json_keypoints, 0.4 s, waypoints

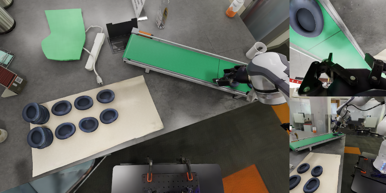R 630 -249 159, 38 34 -86, -62 78 4, 88. Camera 291 202 818, 32 -9 -94, -1 -100 9
{"arm": {"points": [584.4, -289.8, 262.4, 663.6, -291.3, 157.3, 596.9, -206.7, 161.2]}}

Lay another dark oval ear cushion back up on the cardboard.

{"arm": {"points": [546.3, -411.0, 277.4, 628.0, -434.5, 176.9, 584.2, -335.4, 176.5]}}
